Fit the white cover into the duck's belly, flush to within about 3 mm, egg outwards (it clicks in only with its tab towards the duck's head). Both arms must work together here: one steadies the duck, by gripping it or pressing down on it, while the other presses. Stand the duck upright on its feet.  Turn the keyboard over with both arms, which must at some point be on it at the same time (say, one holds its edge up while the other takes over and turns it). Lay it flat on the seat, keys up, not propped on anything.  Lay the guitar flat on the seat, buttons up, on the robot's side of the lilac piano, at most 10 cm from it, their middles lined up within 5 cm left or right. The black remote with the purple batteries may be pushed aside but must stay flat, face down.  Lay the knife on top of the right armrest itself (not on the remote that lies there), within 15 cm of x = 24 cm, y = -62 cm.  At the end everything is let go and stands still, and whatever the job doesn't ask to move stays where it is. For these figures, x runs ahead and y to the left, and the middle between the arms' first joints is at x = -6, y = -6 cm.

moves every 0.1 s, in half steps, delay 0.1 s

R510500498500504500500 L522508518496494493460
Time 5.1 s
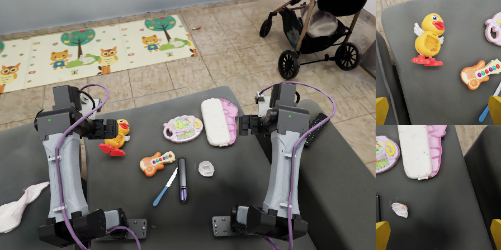C557 R566657351501589546600500499093 L428659348499590544600500502093

R517500497500508500500 L545518537490488488460
R524500495500510500500 L562524553487484482460
R520500497500508500500 L544512544491482486478
R521500495500508500500 L541506538493476487488
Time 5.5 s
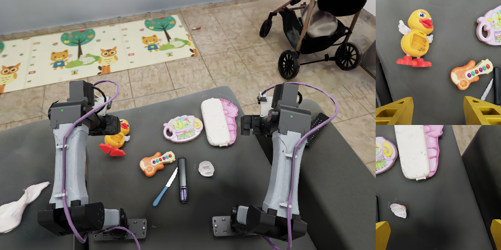C557 R569657350502589546600500495093 L436664354504593537600494503039

R521500495500510500500 L548504537494474489500
R527500495500512500500 L565510542490474488500
R521500495500508500500 L548512531491478489500
R521500495500508500500 L546514527491476492500
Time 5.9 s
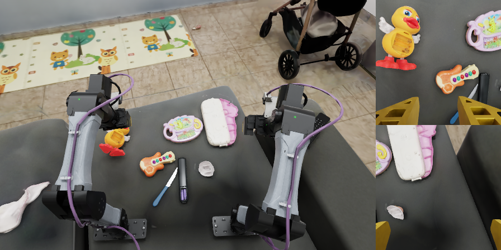C557 R572657350504589546600500491093 L446667360508594532599488511033

R522500494500510500500 L552514524490474493500
R525500494500512500500 L567516531490474493500
R520500494500508500500 L554514524491480495500
R520500494500508500500 L550520517490478496500
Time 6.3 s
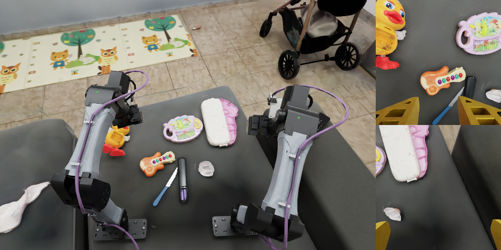C557 R575657349507589546599500486093 L456671364509596527597485519033

R522500494500510500500 L554518515491476497500
R527500492500512500500 L570522519490476499500
R520500494500508500500 L554518515491480497500
R520500494500508500500 L551520510492478500500
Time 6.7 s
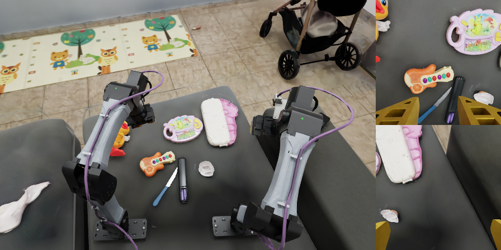C557 R579657348509589545598500481093 L466675366510597522595485527033

R521500492500510500500 L554522507492476500500
R525500491500512500500 L567524508490474502500
R520500494500508500500 L555522505493480502500
R520500491500508500500 L552526500492478503500
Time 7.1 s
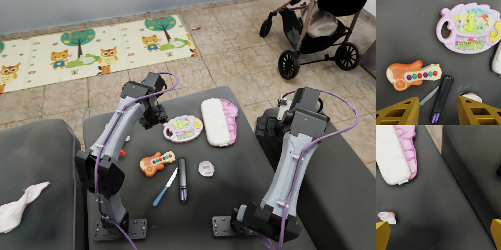C557 R582657347511589545597500476093 L477680367509598517593485535033

R522500491500510500500 L552526497493476504500
R527500489500512500500 L562530498492476506500
R518500492500508500500 L552526497493482504500
R518500492500508500500 L551528493493480507500
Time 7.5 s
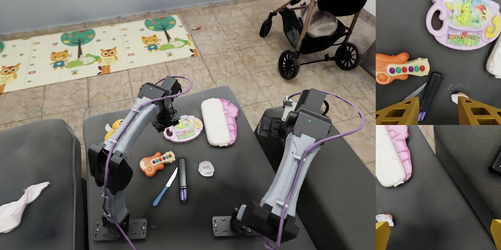C557 R585657345513589544596500471093 L487684366508599514590487542033

R520500491500510500500 L551528490493478507500
R525500488500512500500 L562532487495476509500
R520500491500508500500 L549528486495482509500
R518500490500508500500 L548530482495480509500
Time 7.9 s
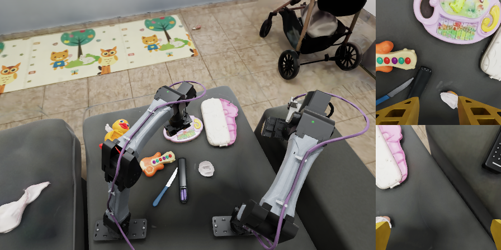C557 R588657344516589544594500466093 L498689364506599511587490548033

R521500489500510500500 L548530484497478509500
R524500487500512500500 L557536480496476510500
R518500490500508500500 L545530482496482510500
R511500494 L546532477496482510500
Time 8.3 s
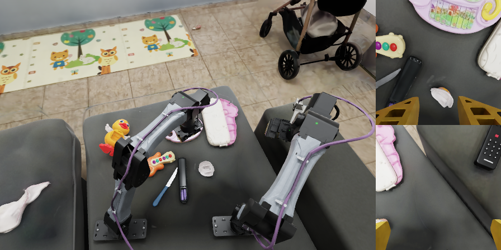C557 R592657342518589543592500461093 L508694361504600509584492554033

R504500498 L542534473497480511500
L551538469499478513500
L537532472499482513500
L540534469499482513500
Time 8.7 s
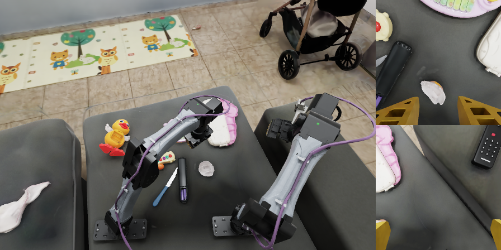C557 R592657342518589543592500460093 L517700356501600507580495560033

L537536466500480511500
L541538465502480513500
L533534468500484514500
L529532472502484513500
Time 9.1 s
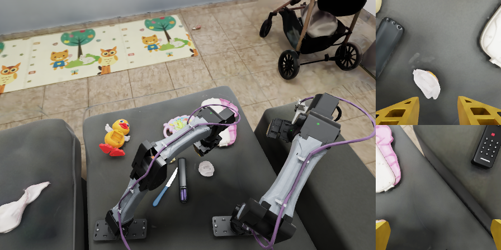C557 R592657342518589542592500460093 L525705350498600506577497564033

L519528477502484513500
L512524478502486513500
L511522480502488513500
L507520481502490513500
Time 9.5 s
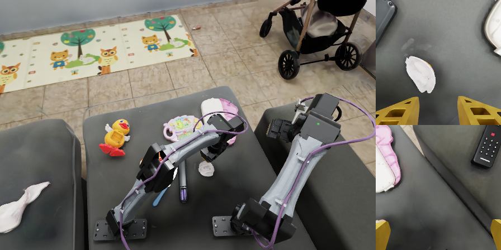C557 R592657342518589542592500460093 L531709346496600506573498568033

L501518484502492513500
L498516487502492513500
L497514489500492511500
L498514490500494511500
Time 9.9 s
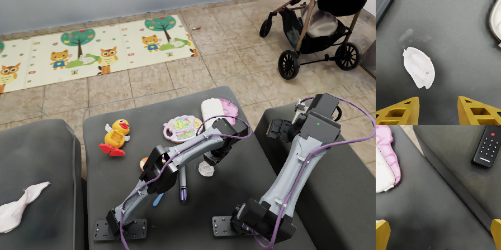C557 R592657342518589542592500460093 L534711343495600507571499570033

L498516487500494511500
L494514489502496513500
L490512490502496513500
L489510495500498511500
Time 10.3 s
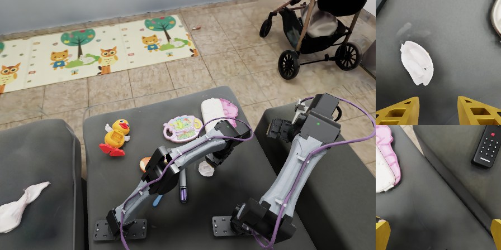C557 R592657342518589542592500460093 L535712342495600507570499571033

L486510498500498511500
L484510499500498511500
L484510499500498511500
L486508498500498511500
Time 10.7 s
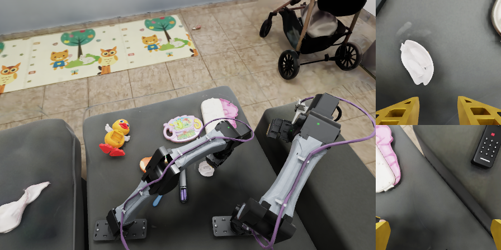C557 R592657342518589542592500460093 L535712342494600507570499572033

L487504496499498510500
L489500495499500507500
L490496493
L493496493
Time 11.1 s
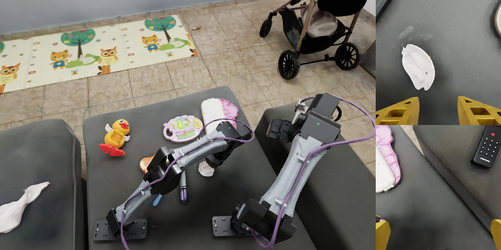C557 R592657342518589542592500460093 L534713342491599508569501572033

L496498496
L497498497
hold
hold
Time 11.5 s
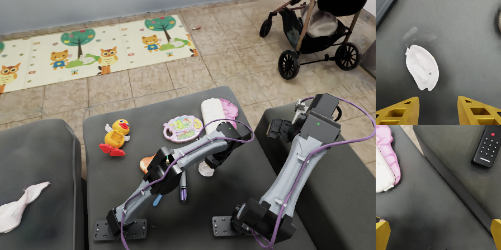C557 R592657342518589542592500460093 L534713342489599507569502572033

L497514500497500500500
L496528502
L496544502494500500500
L499550504493500499500
L507536510496500493500
L512536508496500493500
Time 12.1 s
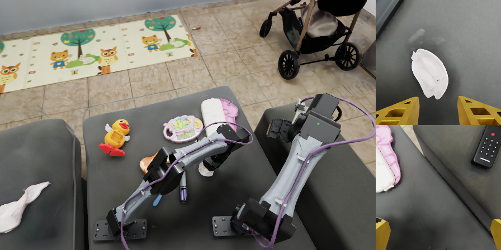C557 R592657342518589542592500460093 L531717340486599505569506572033

L509542508494500495500
L509544508493500493500
L507542507494500495500
L506540508494500495500
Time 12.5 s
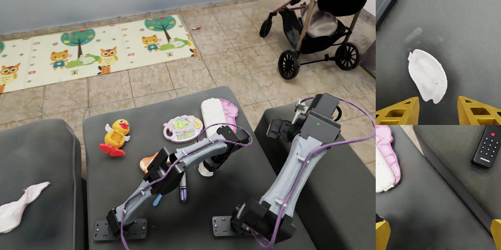C557 R592657342518589542592500460093 L532720340486599505569507572033

L506538508493500493500
L505540510491500495500
L503542508491500495500
L503542508493502496500
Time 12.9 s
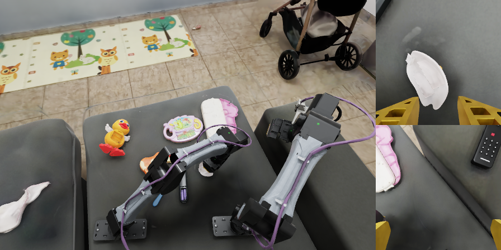C557 R592657342518589542592500460093 L532722340486599504569507572033

L504534507494502495500
L506528508494502495500
L506524508494502495500
L506524508494502495500
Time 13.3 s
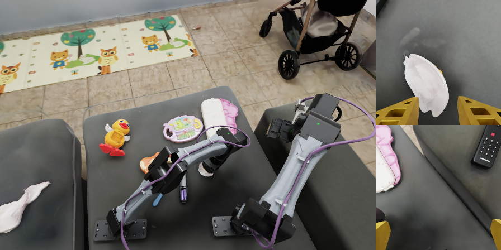C557 R592657342518589542592500460093 L531724341486599503569508572033

L506522508494502495500
L506522508494502495500
L504518507496500496500
L503512503
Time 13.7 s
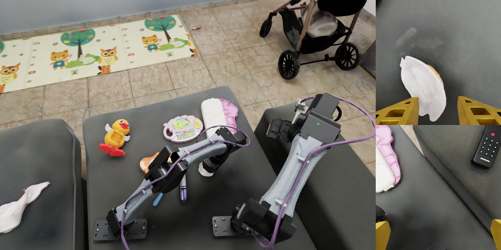C557 R592657342518589542592500460093 L532726341487599502569508572033

L501506499
hold
hold
hold
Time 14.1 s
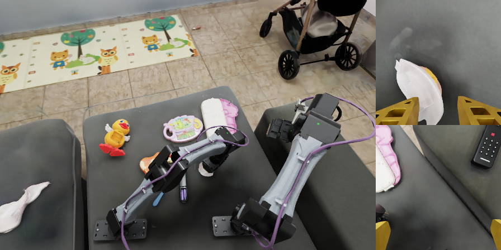C557 R592657342518589542592500460093 L532728342488599500569508572033

hold
hold
L500498500500500500467
L500498500500500500467
L500498500500500500488
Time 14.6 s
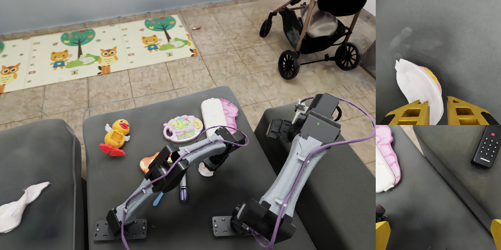C557 R592657342518589542592500460093 L532727341488599500569508572008

hold
hold
hold
R491508527506490503469
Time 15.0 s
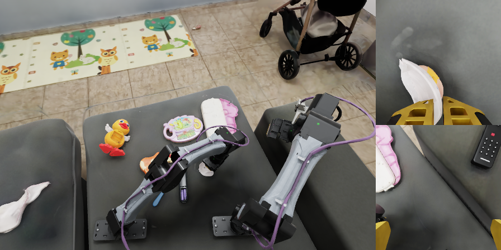C557 R592657342518589542592500460093 L532727341488599500569508572004

R480516556510480504469
R480518556510480504483
R469526567511472505500
R464526573514470505500
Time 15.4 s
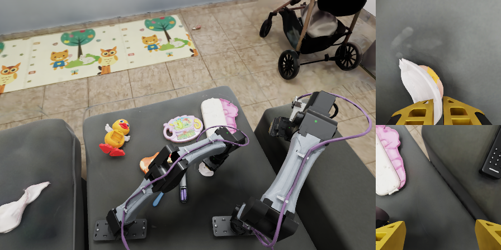C557 R591658347515587547594502466063 L532727341488599500569508572004

R468520560513474504500
R468520558513474504500 L499472504500502497497
R466518553513476504500 L497442506498504496497
R459520558514472505500 L495412509497506494497
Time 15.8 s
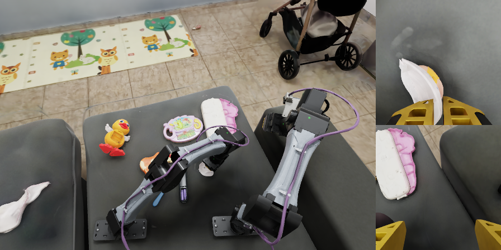C557 R587661356507584553597506478063 L532727342488599500569508572004

R467516543510478504500 L495416506496506496497
R460520551511474505500 L478424512488514489497
R449524559516470507500 L461436515480524484497
R453522549513474507500 L463446510481522485497
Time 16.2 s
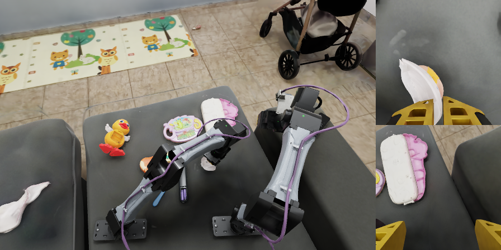C557 R583663363500581558599508489063 L533719345494600500572505569004

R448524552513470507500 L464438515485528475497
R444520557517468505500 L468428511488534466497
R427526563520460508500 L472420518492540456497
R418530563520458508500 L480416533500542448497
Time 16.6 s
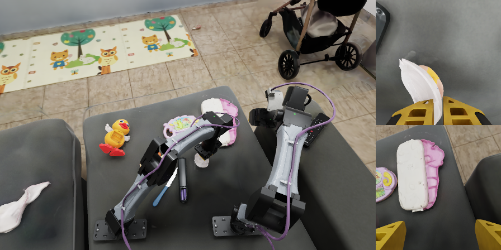C557 R575667370489578562599511503063 L525718349500599488579507561004

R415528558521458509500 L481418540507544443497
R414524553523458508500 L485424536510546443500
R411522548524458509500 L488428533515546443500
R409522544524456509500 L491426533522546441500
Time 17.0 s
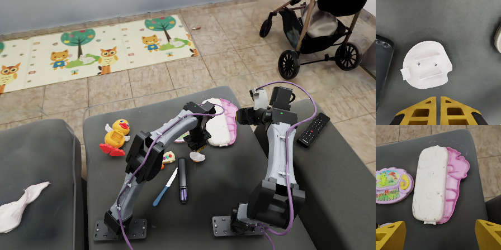C557 R563672378474572565596514524063 L518714356517597484587493549000

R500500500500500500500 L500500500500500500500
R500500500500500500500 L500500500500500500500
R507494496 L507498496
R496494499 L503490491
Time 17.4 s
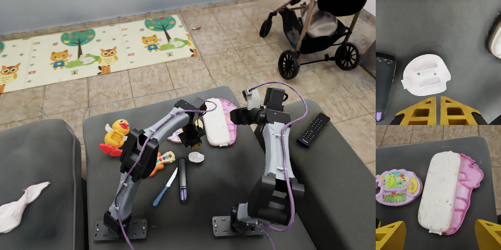C557 R559674381467569565594515532063 L516715359523596483589486544000

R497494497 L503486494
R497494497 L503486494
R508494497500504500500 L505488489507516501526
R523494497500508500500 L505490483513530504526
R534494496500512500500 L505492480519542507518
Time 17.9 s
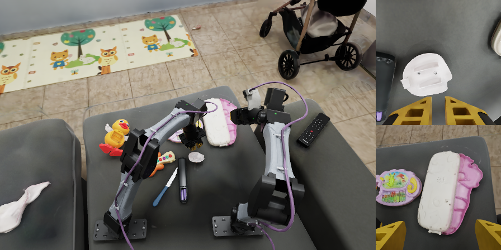C557 R559674381467569565594515531063 L516716358523596483590486542017

R541494495500514500500 L508492477523550508500
R542494493500514500500 L508484483526554508500
R542494493500514500500 L507478490529556508500
R541494492500514500500 L507472496530556506500
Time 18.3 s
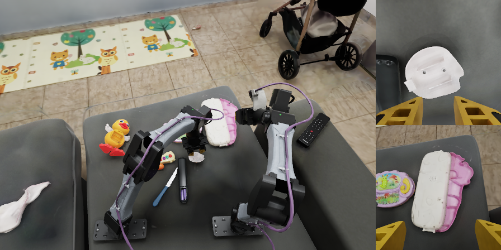C557 R565674380471569567596515525063 L516719353513598483597490521026

R541494492500514500500 L507470496530556506500
R539494490500514500500 L507468496530556506500
R539494490500514500500 L507466496530558506500
R541494489500514500500 L507466498530558506500
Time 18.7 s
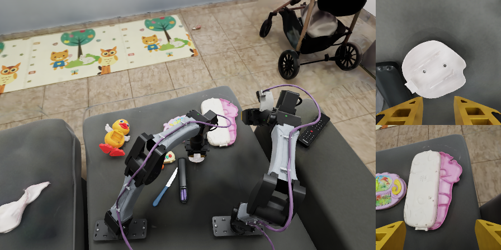C557 R572674380476569568597515519063 L517720350504599488600495494026

R541494489500514500500 L507466498530558506500
R528494491500510500500 L508466500529556508500
R514494494 L508466500529556508500
R504494496 L510466501527556509500
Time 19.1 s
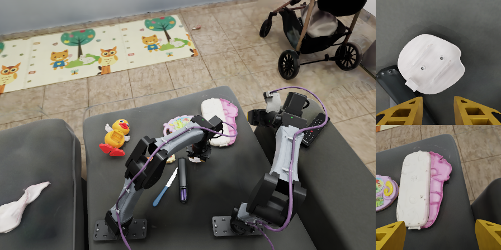C557 R577674379480569570598515513063 L517720348496600495595502467026

R501494496 L508464500526556508500
R501494496 L507462501526556508500
R501494496 L507462501526558511500
R501494496 L509460503526558511500
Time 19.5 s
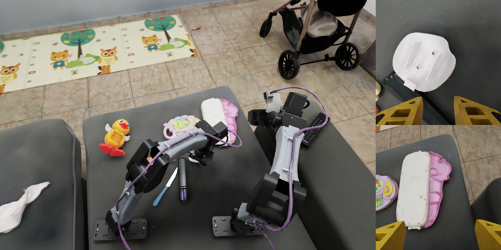C557 R578674379480569570598515513063 L517720346490599503582510444026

R501496496 L511460503526556511500
R500496497 L510460501524556512500
R500496497 L510458501524556512500
R500496497 L509458503524556512500
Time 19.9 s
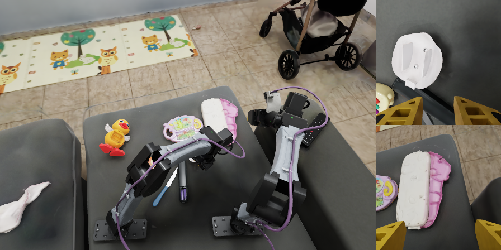C557 R578674379480569570598515513063 L518719344484598513563520425026

R500496497 L509458503523556513500
R500496497 L510456504523554513500
R501496499 L513454504523554513500
L511454503523554516500
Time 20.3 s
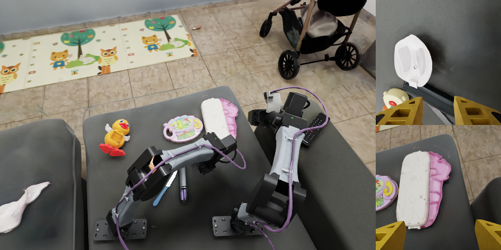C557 R578674378480569570598515513063 L519718342480595522539529413026

L511454500523554516500
L509456505520540511500
L507460510517524502500
L508462515514512497500
